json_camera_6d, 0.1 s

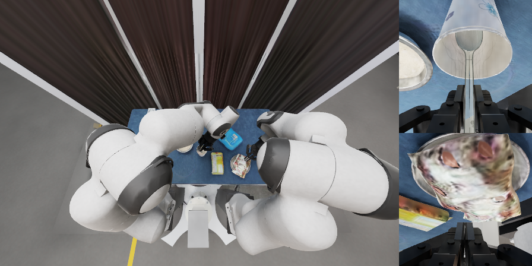R 304 165 790, -55 70 46, 65 70 -29, 1. L 6 98 790, -49 63 60, 58 75 -31, 8. Camera 898, -1 -38 -93
{"right": {"position": [0.304, 0.165, 0.790], "rotation": [0.525, -0.137, 0.840, 0.649, 0.703, -0.290], "gripper": 0.001}, "left": {"position": [0.006, 0.098, 0.790], "rotation": [0.649, -0.192, 0.736, 0.580, 0.751, -0.315], "gripper": 0.008}}

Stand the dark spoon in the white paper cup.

{"right": {"position": [0.304, 0.165, 0.790], "rotation": [0.525, -0.139, 0.839, 0.650, 0.702, -0.290], "gripper": 0.000}, "left": {"position": [0.002, 0.100, 0.795], "rotation": [0.641, -0.182, 0.745, 0.582, 0.749, -0.318], "gripper": 0.000}}
